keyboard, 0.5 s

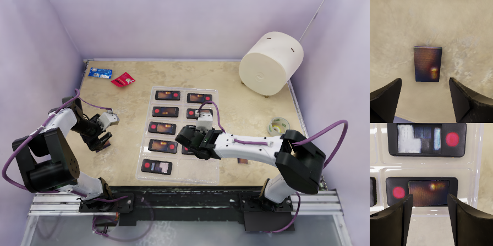R 70 797 335, 6 77 64, 100 -2 -7, 50. L -371 814 357, 23 96 17, 58 0 -81, 69. Camera 859, 0 88 48, 100 -1 0

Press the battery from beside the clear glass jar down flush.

R> f34 x1 L> s1
